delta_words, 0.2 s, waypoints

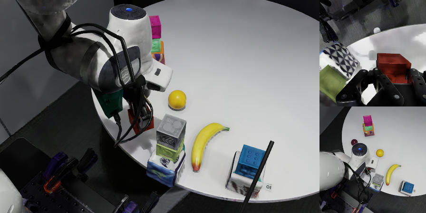R -59 675 516, 0 100 0, -44 0 90, 45. Camera 754, 0 77 64, 100 0 0

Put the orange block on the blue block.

R left 3 up 6 near 6 tipaway 0 close 41
